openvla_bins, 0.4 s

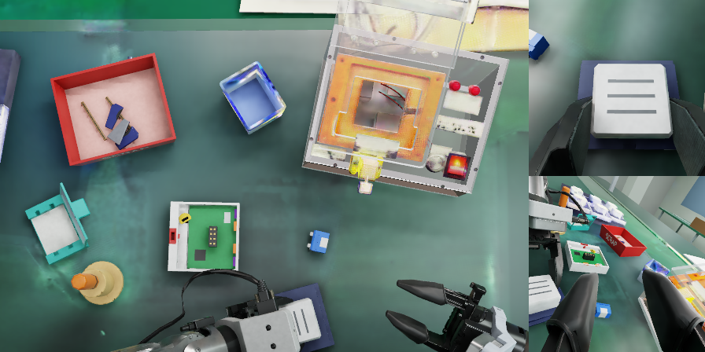R 143 133 705, -92 -38 7, 35 -89 -28, 32. L 33 183 820, 72 -9 68, 26 95 -15, 50. Camera 859, 1 -15 -99

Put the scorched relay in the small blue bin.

128 128 128 128 128 128 59 126 109 98 85 188 101 27
